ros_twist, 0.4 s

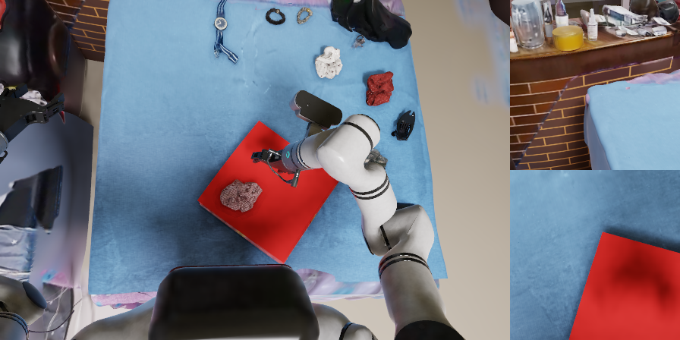R 319 -124 126, 12 20 -97, -32 -92 -23, 62. L 427 338 235, 80 -19 -57, -24 -97 -2, 64. Camera 149 5 861, 21 -12 -97, -2 -99 12

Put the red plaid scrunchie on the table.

right_twist: {linear: {x: 0.002, y: 0.036, z: 0.002}, angular: {x: 0.04, y: 0.06, z: -0.14}}
right_gripper: {position: 0.063}
left_twist: {linear: {x: 0.000, y: 0.000, z: 0.000}, angular: {x: 0.00, y: 0.00, z: 0.00}}
left_gripper: {position: 0.064}
